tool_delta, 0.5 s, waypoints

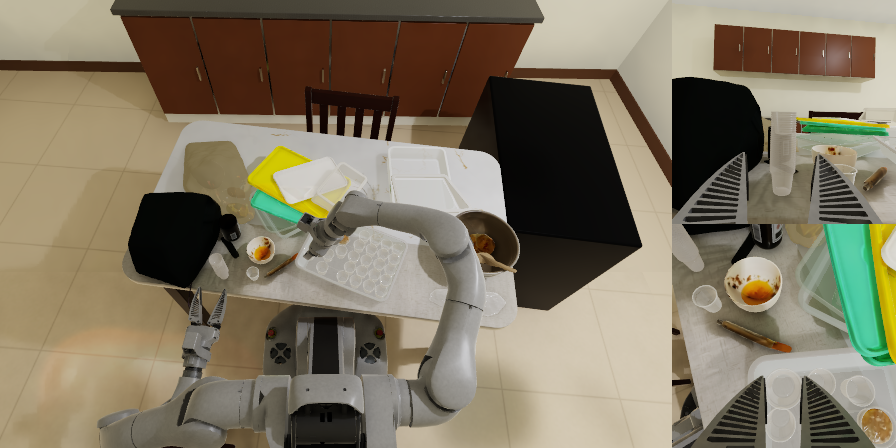R -59 1215 631, -31 94 17, 48 -1 88, 40. L -382 1243 485, 9 -9 99, 100 0 -9, 75. Camera 1322, 2 85 52, 100 -3 0

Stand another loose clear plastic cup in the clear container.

R494498507501499499499 L500500500500500500501
